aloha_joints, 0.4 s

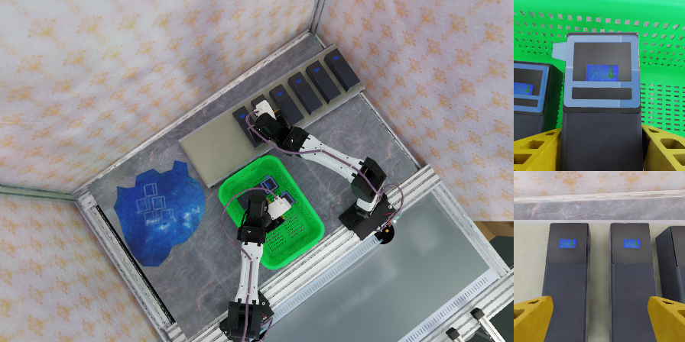R joints 16 107 88 -34 15 19, 483 -211 150, 62 -9 -78, -14 -99 0, 73. L joints -44 100 68 -34 24 40, 221 -36 92, -5 -55 -83, -100 4 3, 55. Camera 241 35 1424, 10 -9 -99, -66 -75 0
[-0.771, 1.738, 1.192, -0.589, 0.426, 0.690, 0.59, 0.287, 1.872, 1.531, -0.587, 0.268, 0.326, 0.79]

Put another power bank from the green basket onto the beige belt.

[-0.771, 1.747, 1.186, -0.559, 0.426, 0.697, 0.15, 0.287, 1.872, 1.531, -0.587, 0.268, 0.326, 0.79]
